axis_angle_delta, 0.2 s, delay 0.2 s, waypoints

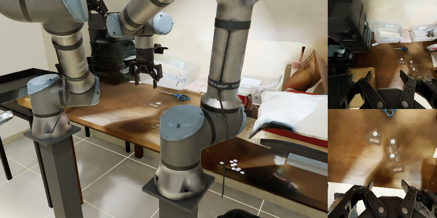R 295 33 170, 0 0 -100, 9 -100 0, 88. L 378 360 419, 47 -1 -88, -3 -100 0, 88. Camera -543 -601 520, 77 50 -40, 54 -84 0

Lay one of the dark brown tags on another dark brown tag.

right position: 1.0 1.2 -0.5; rotation: -0.02 0.01 -1.00 7.6
